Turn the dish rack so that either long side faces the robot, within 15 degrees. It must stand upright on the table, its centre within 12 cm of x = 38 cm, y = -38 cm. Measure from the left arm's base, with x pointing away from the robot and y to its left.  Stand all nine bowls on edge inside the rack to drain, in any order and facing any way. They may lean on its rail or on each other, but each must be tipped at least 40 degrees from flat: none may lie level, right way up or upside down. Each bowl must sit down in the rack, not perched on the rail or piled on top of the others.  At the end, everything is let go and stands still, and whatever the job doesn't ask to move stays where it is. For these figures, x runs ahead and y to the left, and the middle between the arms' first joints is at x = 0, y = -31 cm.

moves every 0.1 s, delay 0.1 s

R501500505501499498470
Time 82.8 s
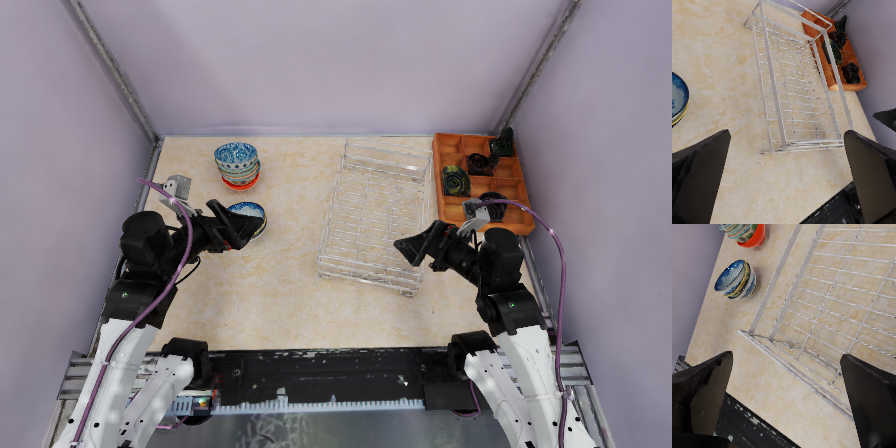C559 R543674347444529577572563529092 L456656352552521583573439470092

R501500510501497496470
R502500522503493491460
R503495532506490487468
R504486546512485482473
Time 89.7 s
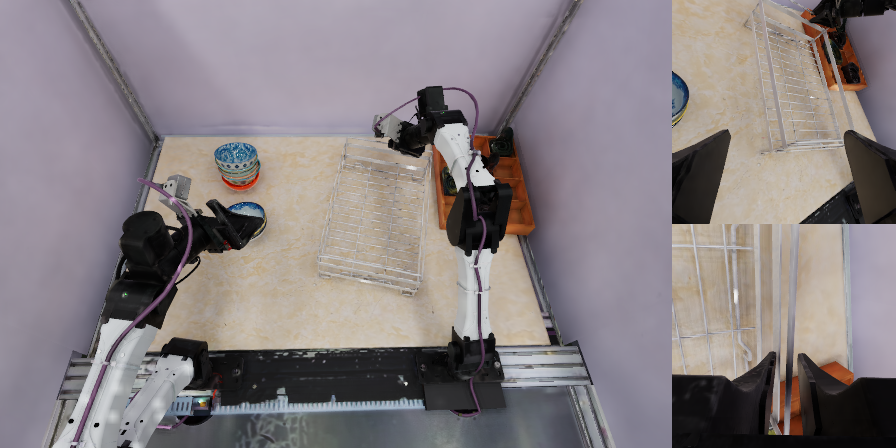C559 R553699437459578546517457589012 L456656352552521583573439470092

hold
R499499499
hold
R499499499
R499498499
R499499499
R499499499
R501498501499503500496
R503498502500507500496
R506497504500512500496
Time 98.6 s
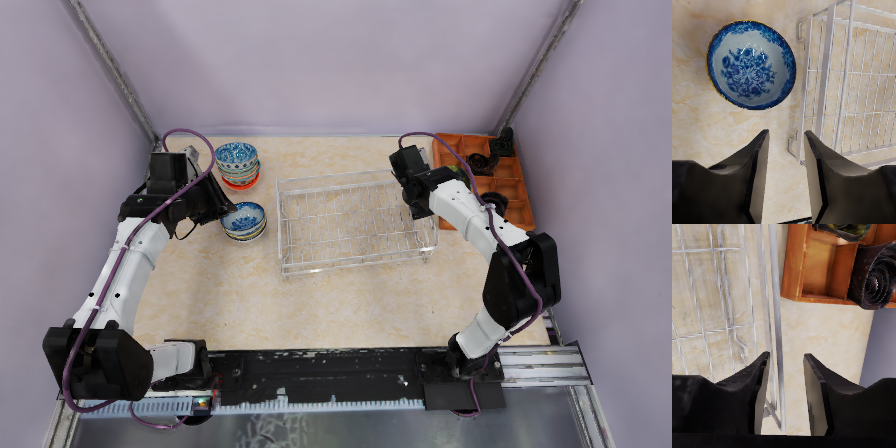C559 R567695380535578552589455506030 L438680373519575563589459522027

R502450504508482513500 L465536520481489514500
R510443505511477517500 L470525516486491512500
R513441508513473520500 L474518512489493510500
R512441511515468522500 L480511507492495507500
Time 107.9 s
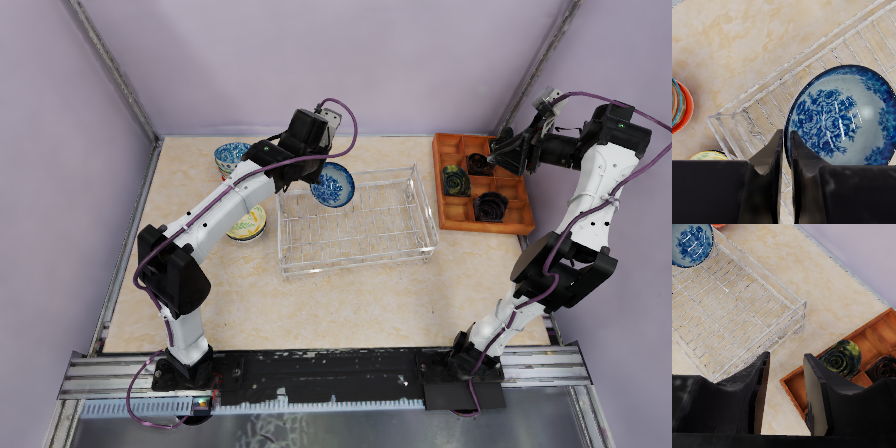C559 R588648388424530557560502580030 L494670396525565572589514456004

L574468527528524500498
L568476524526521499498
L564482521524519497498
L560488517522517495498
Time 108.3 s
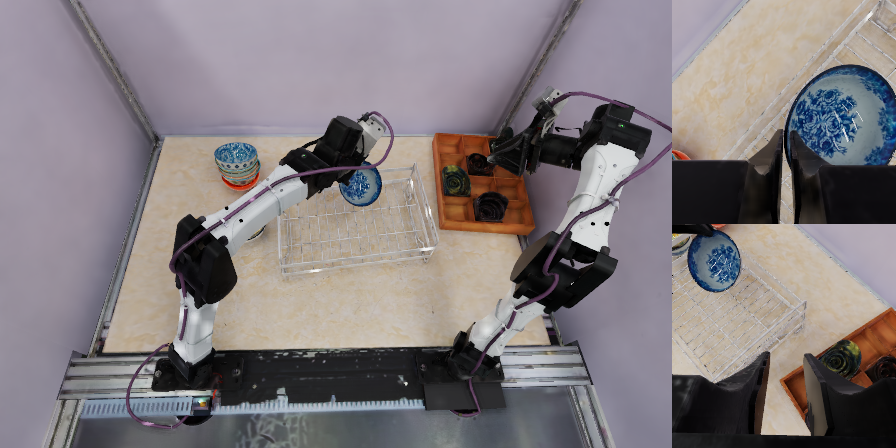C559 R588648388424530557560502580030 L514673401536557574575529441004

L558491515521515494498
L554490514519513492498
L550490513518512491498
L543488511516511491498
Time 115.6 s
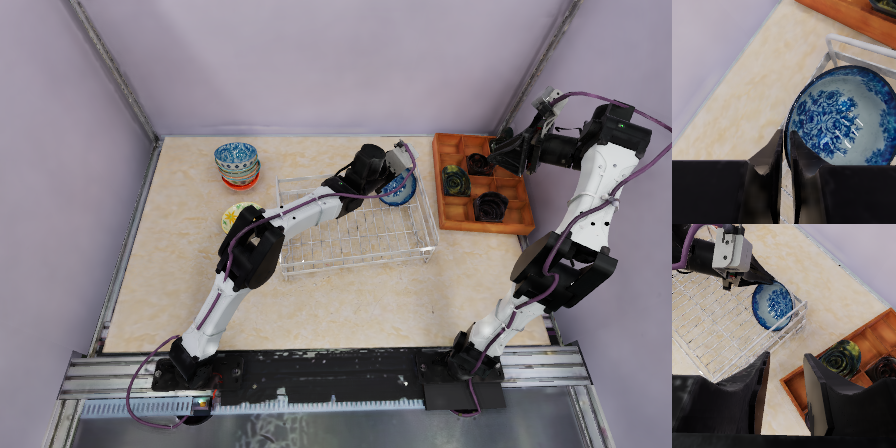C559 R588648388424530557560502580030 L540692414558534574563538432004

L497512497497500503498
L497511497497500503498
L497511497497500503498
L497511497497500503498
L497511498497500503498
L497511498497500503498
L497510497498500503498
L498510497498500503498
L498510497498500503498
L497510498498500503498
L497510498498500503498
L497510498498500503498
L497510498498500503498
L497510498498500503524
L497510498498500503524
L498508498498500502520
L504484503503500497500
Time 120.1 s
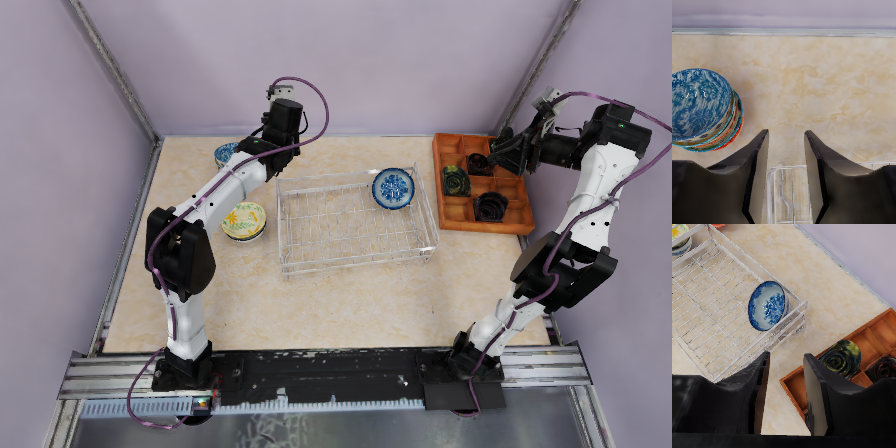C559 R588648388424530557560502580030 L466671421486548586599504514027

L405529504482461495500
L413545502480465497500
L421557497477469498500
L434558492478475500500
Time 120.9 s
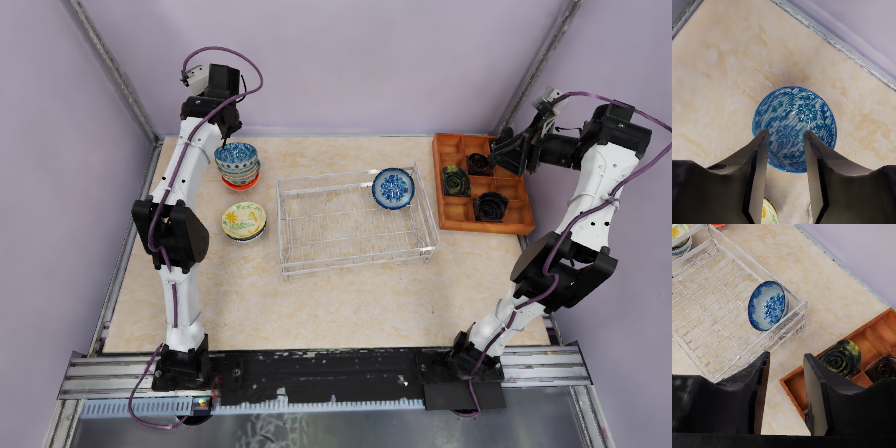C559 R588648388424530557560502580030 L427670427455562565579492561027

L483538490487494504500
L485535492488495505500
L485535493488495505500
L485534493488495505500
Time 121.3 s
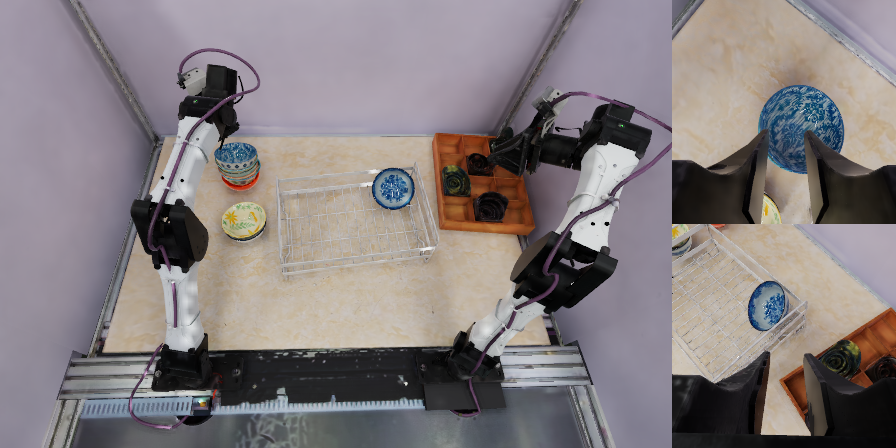C559 R588648388424530557560502580030 L425671426455563563577493563027

L486534493489495505500
L487531493489496504500
L489521493493497503500
L493511494496498502500
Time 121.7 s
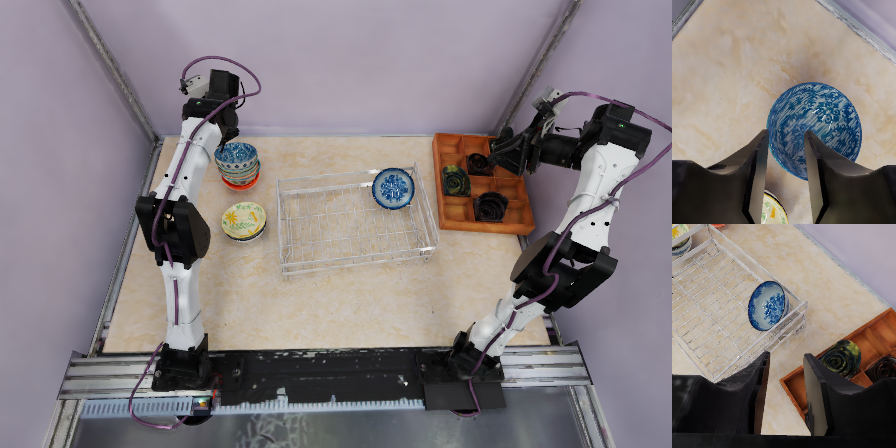C559 R588648388424530557560502580030 L423678425451566557576500566027

L497504497
L501498499
L502496500
L502496500
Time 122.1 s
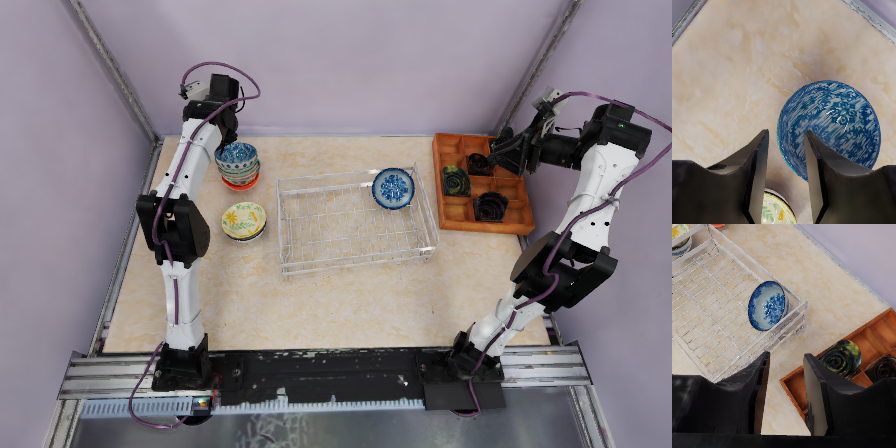C559 R588648388424530557560502580030 L421681424449567554574503567027

L502497500
L502496500
L502495501
L502493502
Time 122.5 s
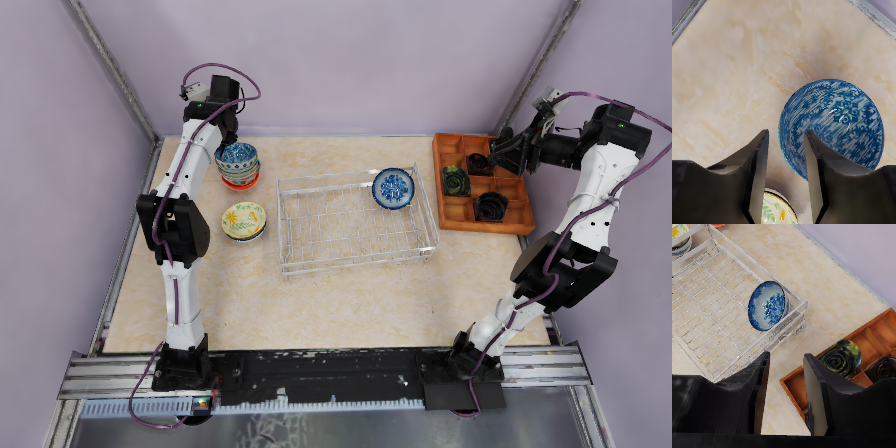C559 R588648388424530557560502580030 L421682424449568553574504567027

L502493502
L502493502
L500496502
L498499502
L495506502503500498500
L492512502504500497500
L492508503504500497500
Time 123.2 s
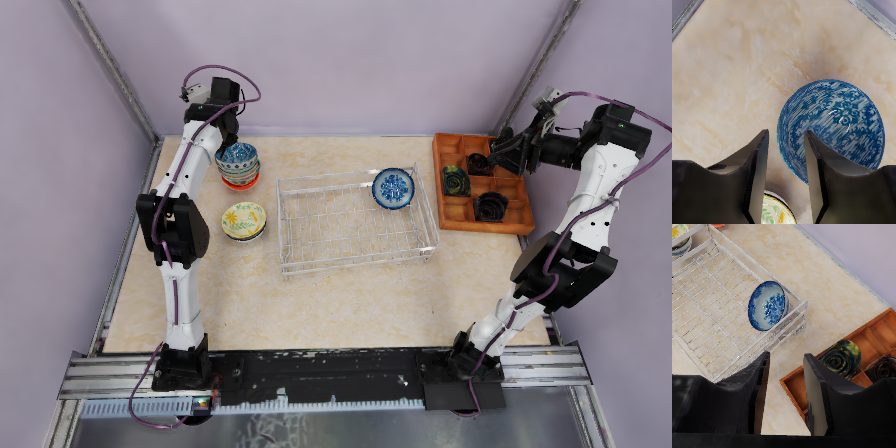C559 R588648388424530557560502580030 L421684424449568553574503567027

L493506505505500496500
L496503507506501496500
L498506504504501497500
L500506504503501497500
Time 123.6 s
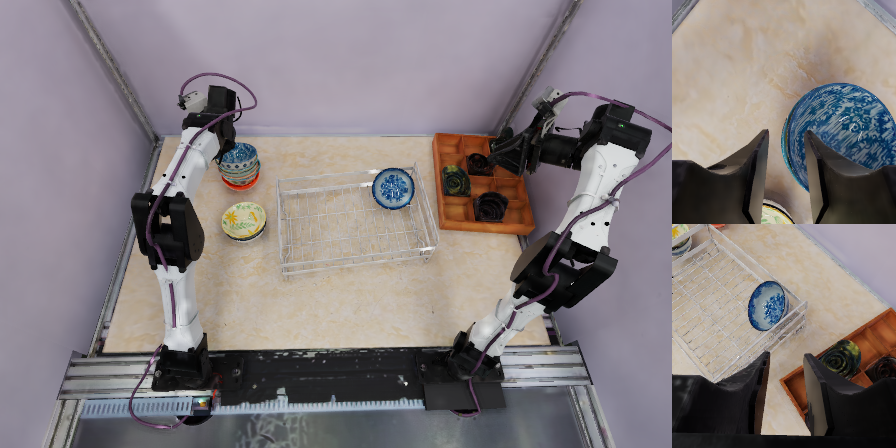C559 R588648388424530557560502580030 L419688423449567554573501568027

L500505504503501498500
L501505502502501498500
L500506501502501498500
L501504501502501498500
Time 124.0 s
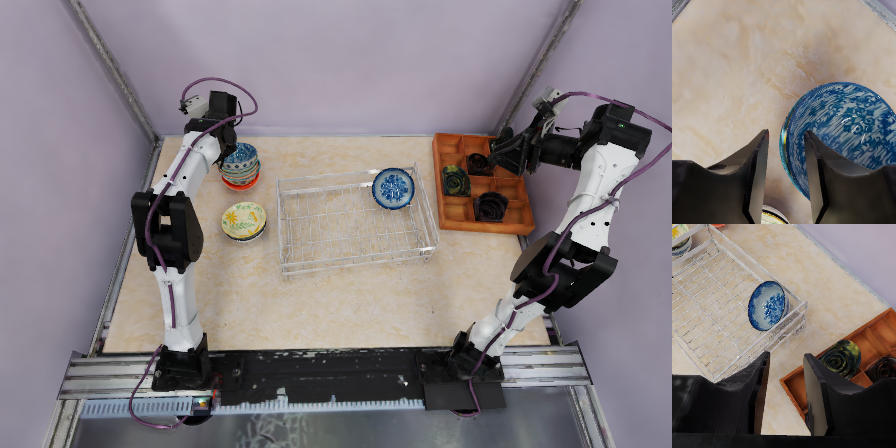C559 R588648388424530557560502580030 L419691424449567554573500568027

L501502501502501498500
L501499502502501498500
L501497502502501498500
L501497501
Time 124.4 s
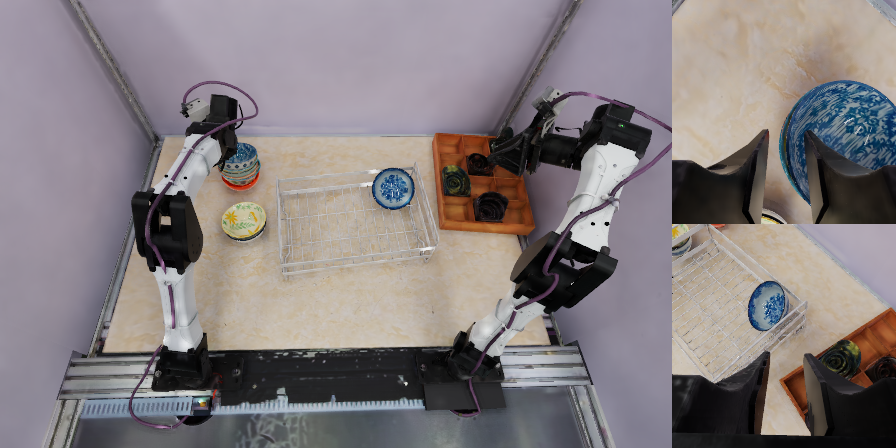C559 R588648388424530557560502580030 L419693424449567555573500568027

L501497500
L501498500
L501497500
hold
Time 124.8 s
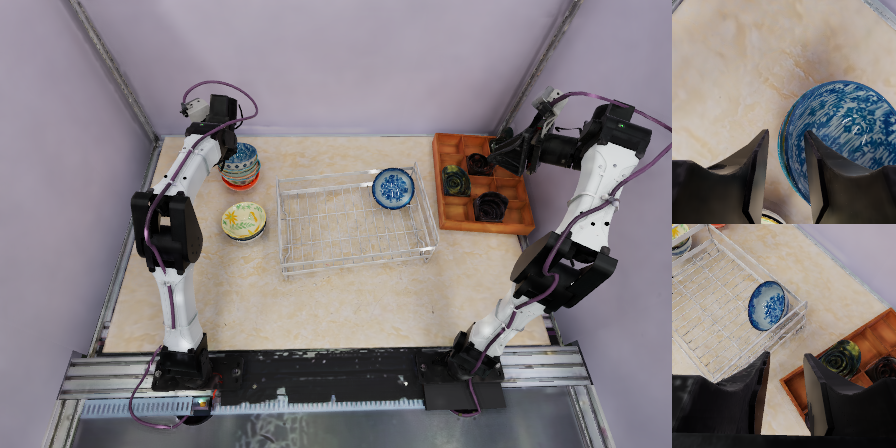C559 R588648388424530557560502580030 L419692424450566556574499568027

hold
hold
L498502500
L499502500
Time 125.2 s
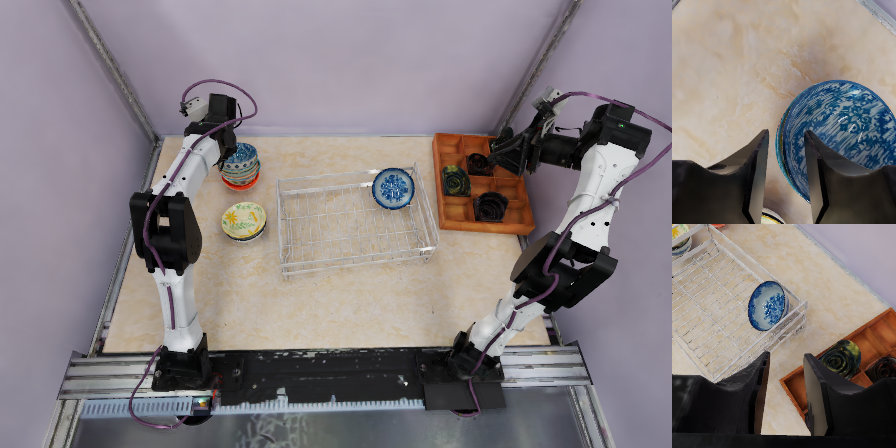C559 R588648388424530557560502580030 L419691424451567556574497567027

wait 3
L500503500
L501505499
L500503500
L500500500
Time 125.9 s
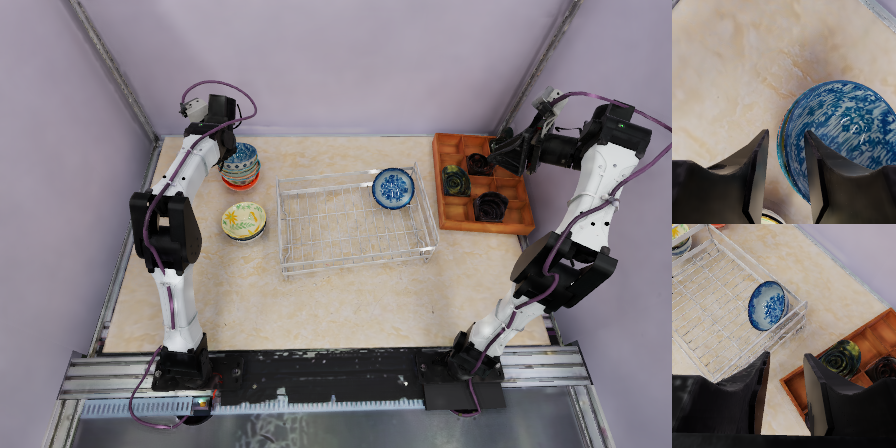C559 R588648388424530557560502580030 L419692424451567556574498567027

L500497501
L500497501
L500497501
L500496501
L500497501
L500497501
L500497501
L500497501
L500497501
L500497501
L500497501
L501497501
L500497501
L500497501
L500499500500500500474
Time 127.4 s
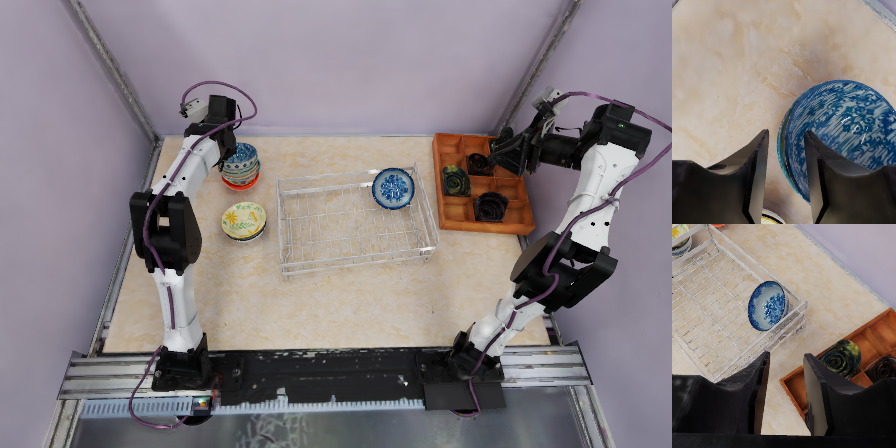C559 R588648388424530557560502580030 L419692424451567556574497567027

L500500500500500500474
L500501499499500500484
hold
hold
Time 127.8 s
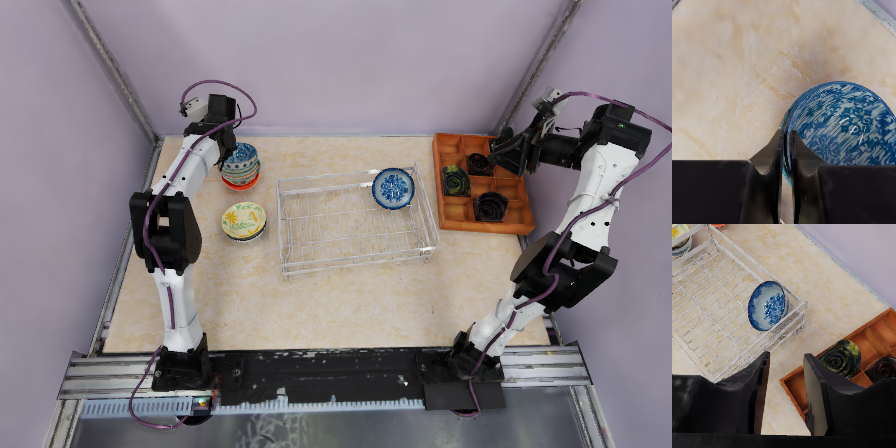C559 R588648388424530557560502580030 L419692424451567556574497567003

hold
hold
hold
hold
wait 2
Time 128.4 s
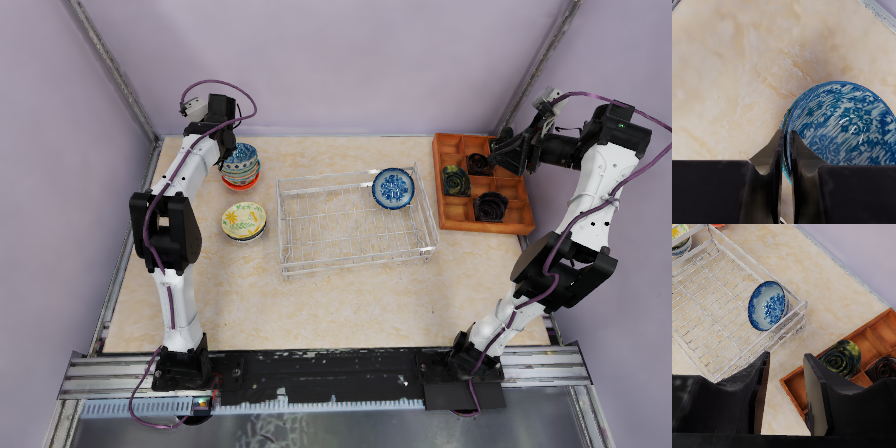C559 R588648388424530557560502580030 L419692424451567556574497567003

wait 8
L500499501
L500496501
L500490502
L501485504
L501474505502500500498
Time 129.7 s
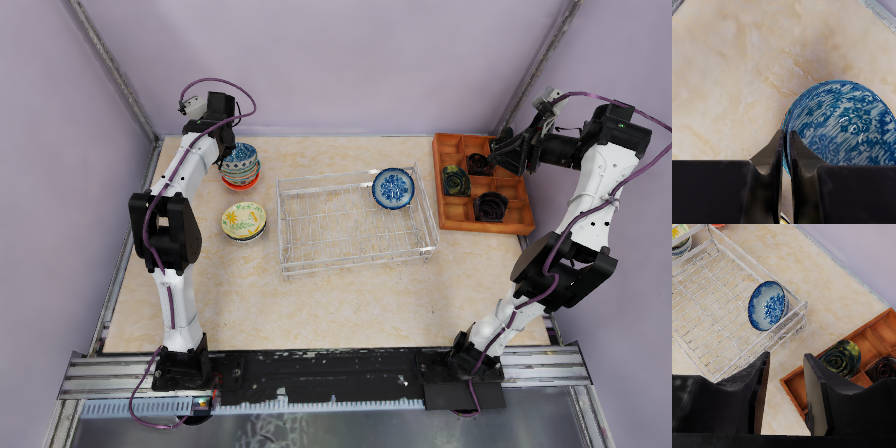C559 R588648388424530557560502580030 L419688424451567557574497567002

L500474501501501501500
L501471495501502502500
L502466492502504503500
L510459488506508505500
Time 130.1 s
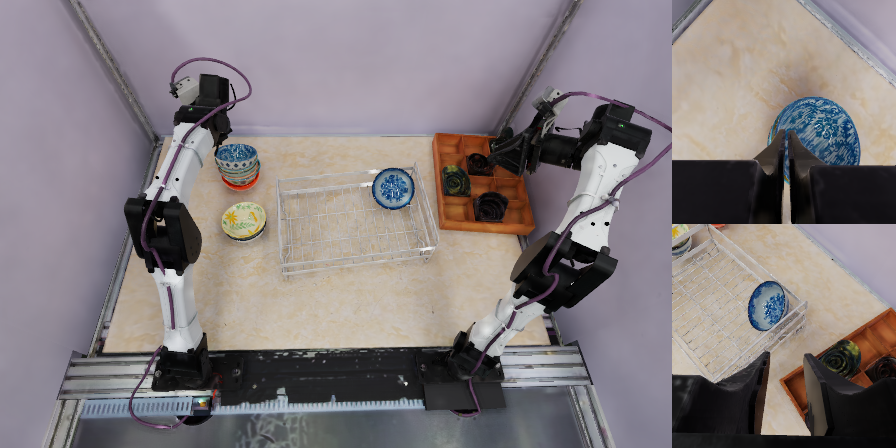C559 R588648388424530557560502580030 L419676426452562561574491567000

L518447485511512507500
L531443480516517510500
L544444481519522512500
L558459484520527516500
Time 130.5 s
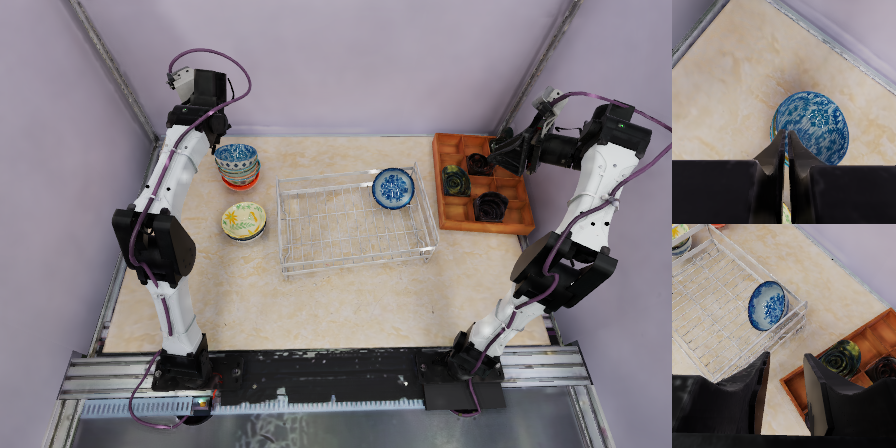C559 R588648388424530557560502580030 L424664421456555571581490558000

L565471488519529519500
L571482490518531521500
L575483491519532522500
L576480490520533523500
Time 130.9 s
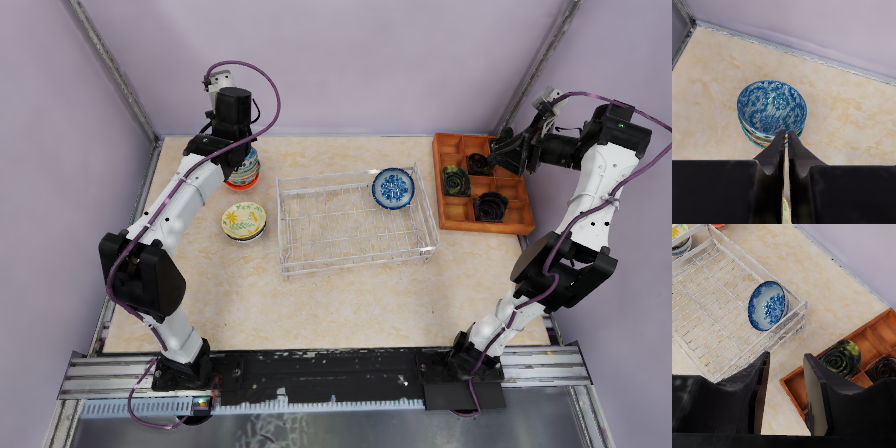C559 R588648388424530557560502580030 L445657414473538588595497530000

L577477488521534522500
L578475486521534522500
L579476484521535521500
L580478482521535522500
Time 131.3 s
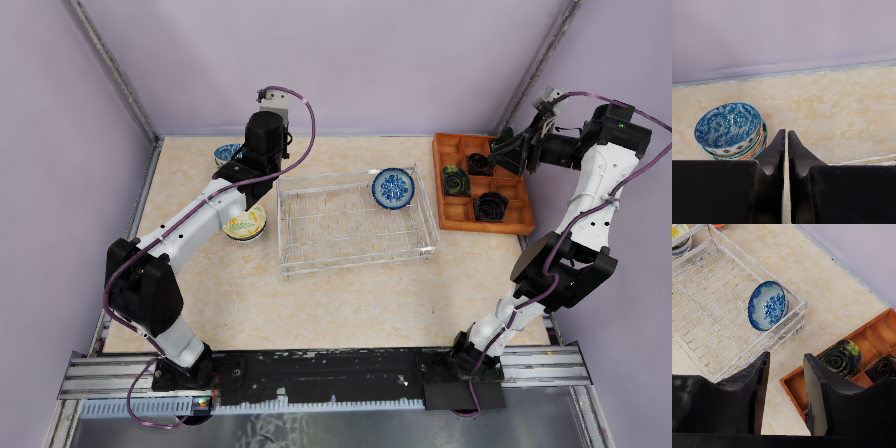C559 R588648388424530557560502580030 L469655410498523597599516498000

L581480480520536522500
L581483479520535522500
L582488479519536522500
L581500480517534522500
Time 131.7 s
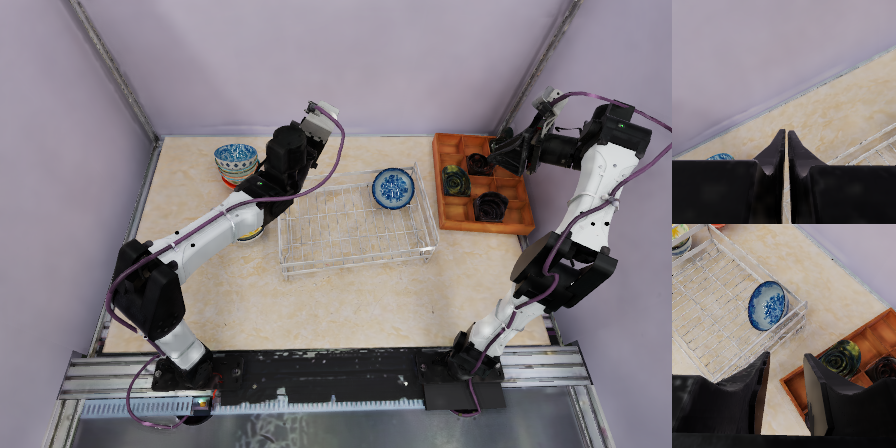C559 R588648388424530557560502580030 L492648404528509596589536471000

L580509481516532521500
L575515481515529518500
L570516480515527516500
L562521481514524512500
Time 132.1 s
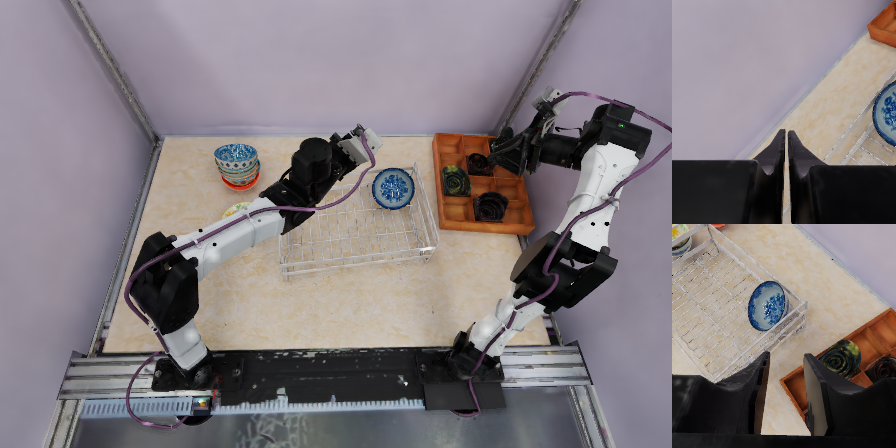C559 R588648388424530557560502580030 L513652398553508584568556452000

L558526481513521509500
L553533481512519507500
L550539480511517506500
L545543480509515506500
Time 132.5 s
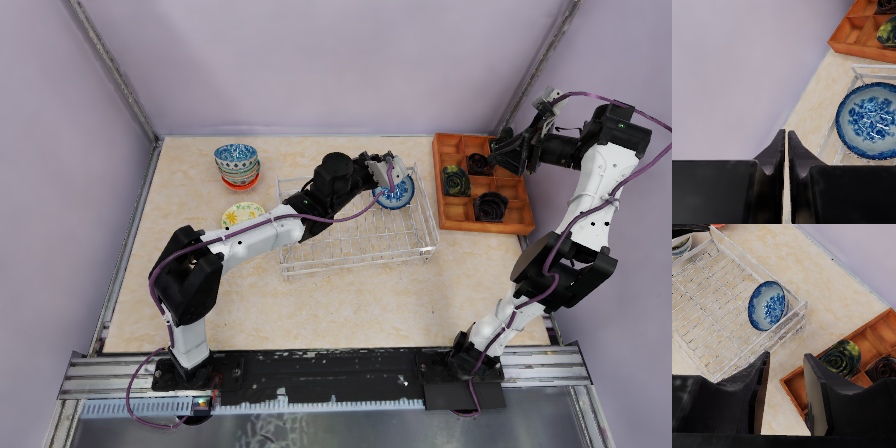C559 R588648388424530557560502580030 L529659394567507574553566446000

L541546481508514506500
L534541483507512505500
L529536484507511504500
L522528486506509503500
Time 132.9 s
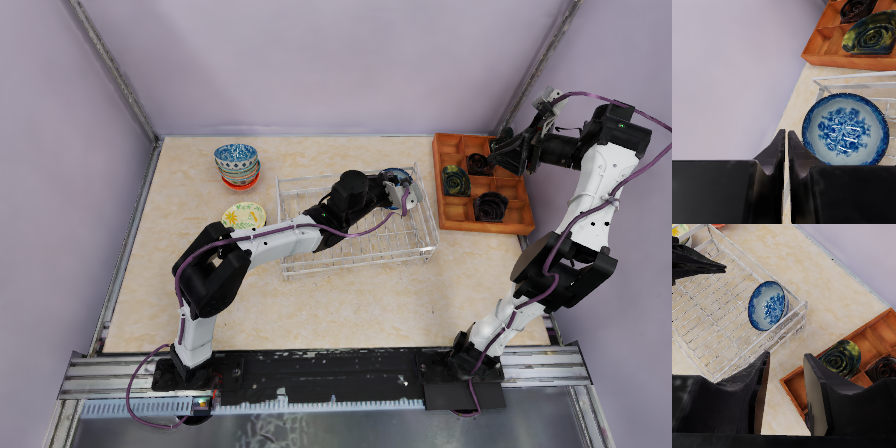C559 R588648388424530557560502580030 L540670390574508567543571444000

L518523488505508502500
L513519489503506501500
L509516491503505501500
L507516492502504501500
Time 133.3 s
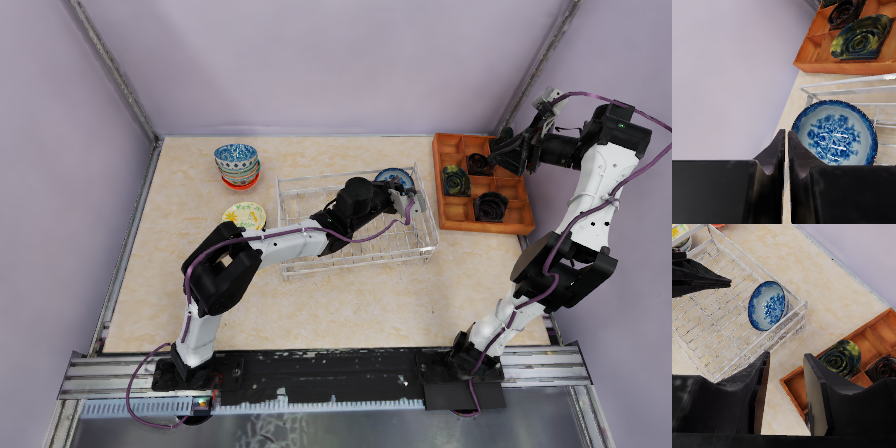C559 R588648388424530557560502580030 L543672389577507564540574445000

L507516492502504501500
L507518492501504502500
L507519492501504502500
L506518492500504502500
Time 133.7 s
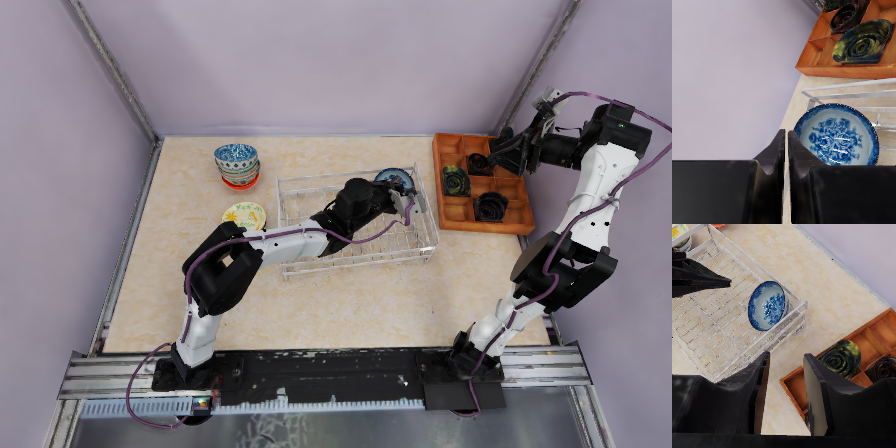C559 R588648388424530557560502580030 L544673388577505563540574446000

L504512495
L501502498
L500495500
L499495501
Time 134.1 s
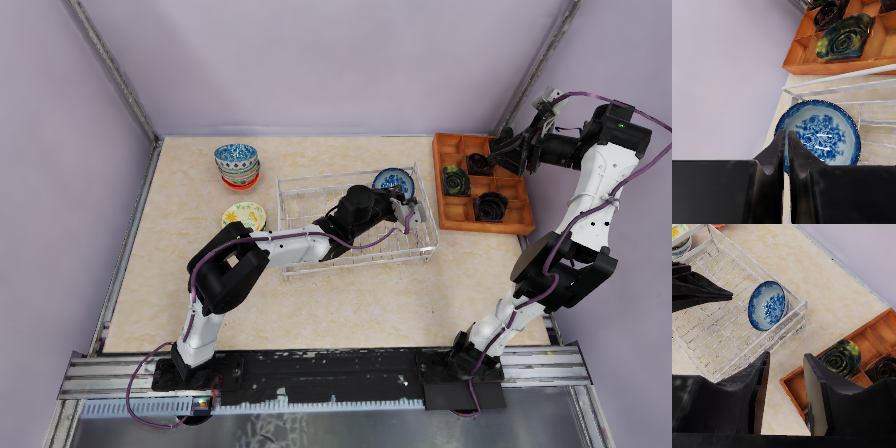C559 R588648388424530557560502580030 L545678386579507561536575444000

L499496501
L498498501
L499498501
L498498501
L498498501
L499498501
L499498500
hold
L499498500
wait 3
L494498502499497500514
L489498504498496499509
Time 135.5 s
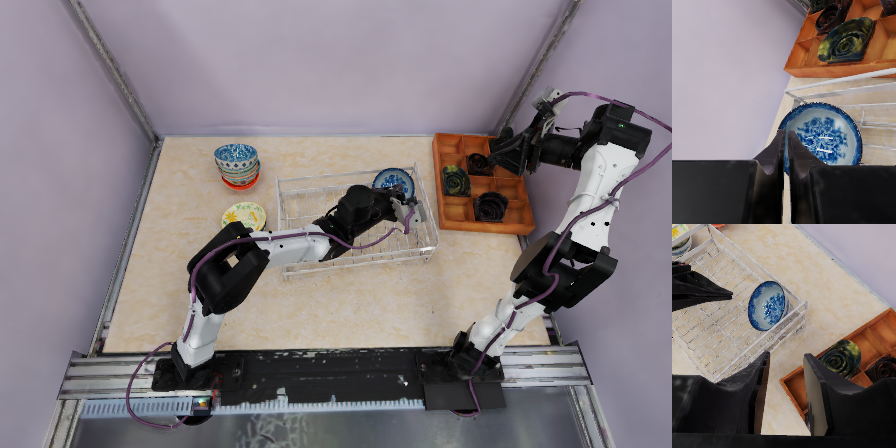C559 R588648388424530557560502580030 L545677386579506561537575444000

L477498508495491497516
L466496511493488495507
L450492518490482491515
L439488524488478489509
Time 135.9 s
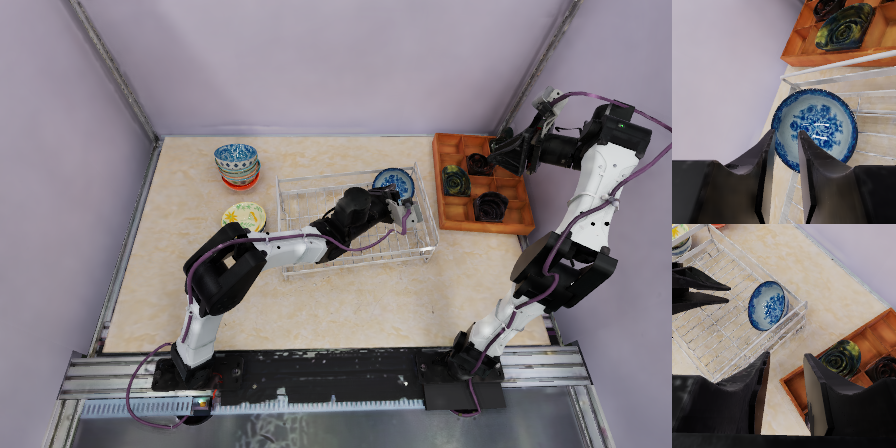C559 R588648388424530557560502580030 L541679387576509564539572443018

L427488529485472486506
L421490530483469485500
L418494530481468484500
L417499529479467484500
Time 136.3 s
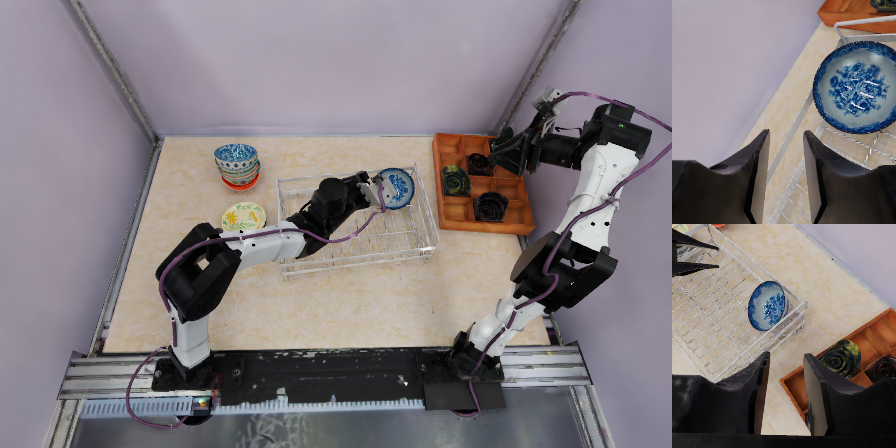C559 R588648388424530557560502580030 L521676394559510580560560448026

L418503528478466485500
L418507525478466485500
L420510523477465485500
L421506524478465484500
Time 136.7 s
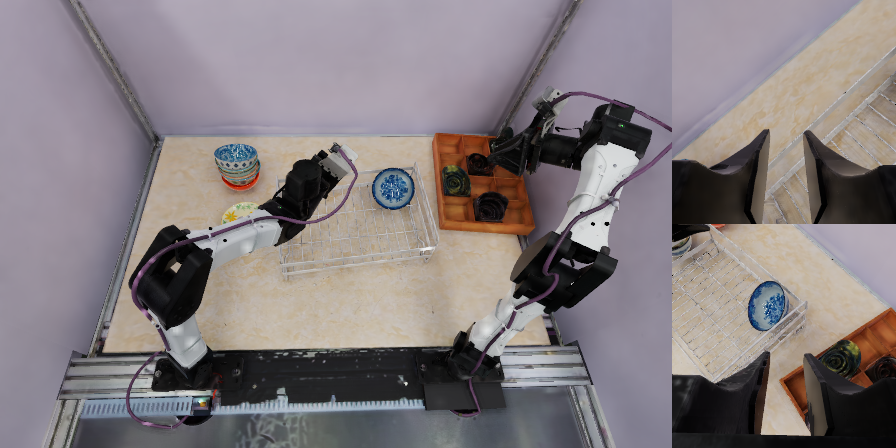C559 R588648388424530557560502580030 L496675403533521592582542461026

L422500524479464484500
L422496523480464483500
L422498521479465484500
L422504519478465484500
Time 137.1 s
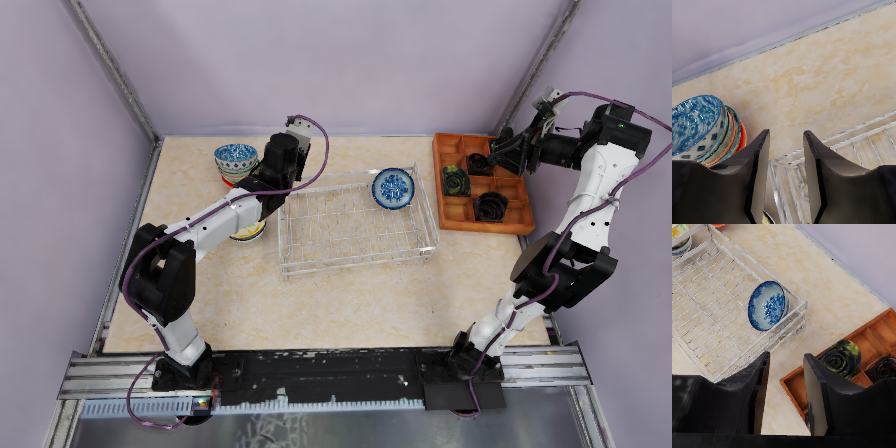C559 R588648388424530557560502580030 L472674412505535593596523486026

L423513518476465485500
L425526517474466486500
L427535514472468488500
L429536510473469488500
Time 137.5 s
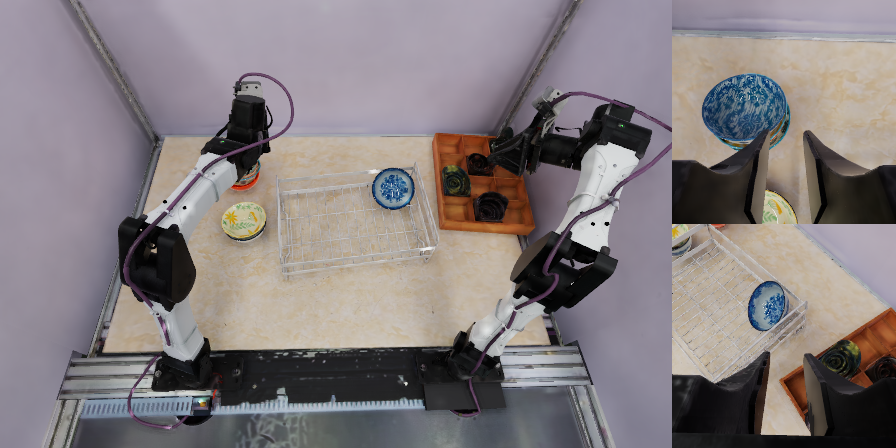C559 R588648388424530557560502580030 L448670421483550585598506516026

L436533507475473489500
L444530503478476489500
L457529499481482491500
L466529496483486493500
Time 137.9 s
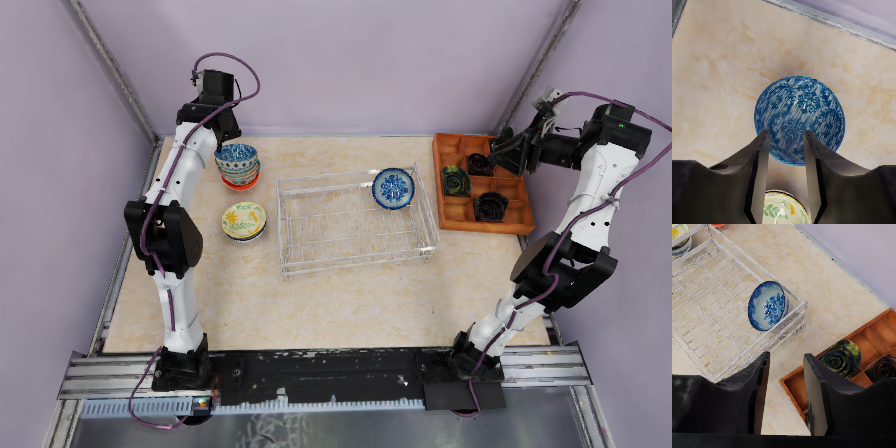C559 R588648388424530557560502580030 L427673427468565569591500542026

L478528493485490495500
L485525494488493496500
L491521493491496498500
L495517494493497499500
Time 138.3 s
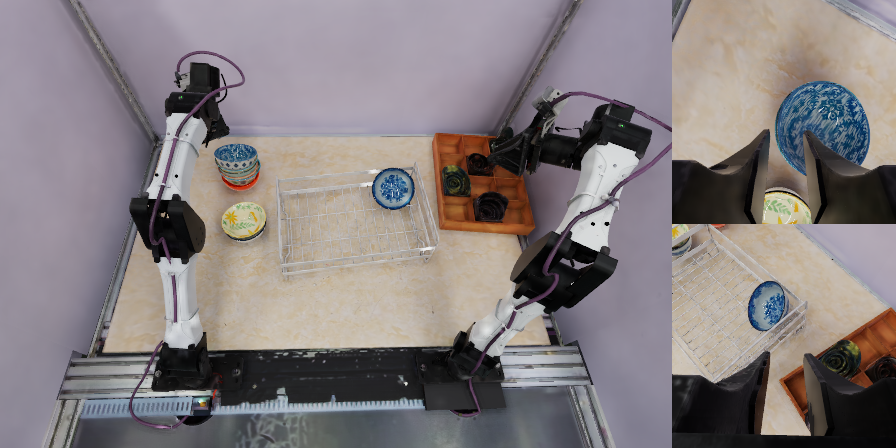C559 R588648388424530557560502580030 L420677427465573559586500551026

L496513496495498499500
L497512498496498499500
L497511500497498499500
L496511500497498500500
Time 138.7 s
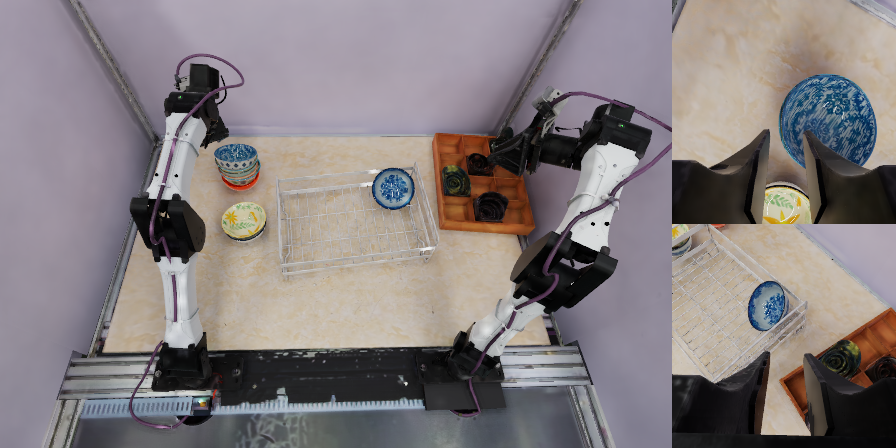C559 R588648388424530557560502580030 L420679426466575557586501551026

L496510501497498500500
L497508500
L498504500
hold
